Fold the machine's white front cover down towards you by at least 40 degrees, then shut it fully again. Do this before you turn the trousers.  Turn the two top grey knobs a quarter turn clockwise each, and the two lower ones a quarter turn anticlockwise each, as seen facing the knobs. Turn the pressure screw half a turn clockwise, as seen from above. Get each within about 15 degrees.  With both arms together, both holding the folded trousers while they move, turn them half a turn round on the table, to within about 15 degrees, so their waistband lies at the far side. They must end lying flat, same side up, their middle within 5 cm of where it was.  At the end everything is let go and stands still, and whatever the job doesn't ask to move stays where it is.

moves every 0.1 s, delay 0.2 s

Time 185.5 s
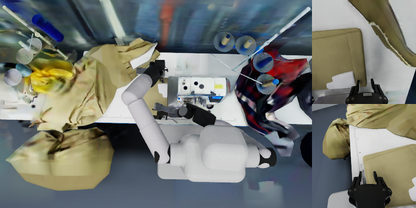C581 R493844285426567506521515597039e615805248 L512850348519598502507497600039e473736292

R499484500 L494486500
R499486500e502497509 L495488501
R499486500e502496511 L495489500
R501487500 L495487500
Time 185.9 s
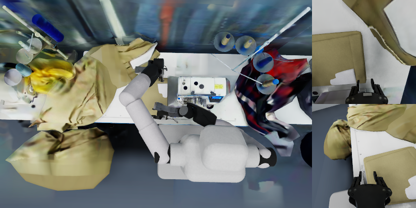C581 R493838285425566506521516596039e615804250 L511845348519598502507497600039e471733290

R501486500 L494486500
R500488500 L495488500
R499488500 L495490500
R499488499e501496509 L496490500
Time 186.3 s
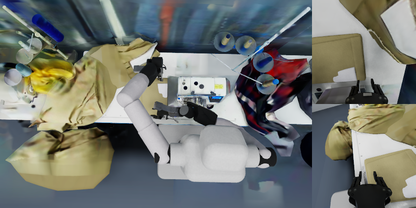C581 R493833285426567506521515597039e616803252 L509840348519598502507497600039e469730289

R499491500e502496509 L497494500
R501498501 L498498500
R502502500
R501502499
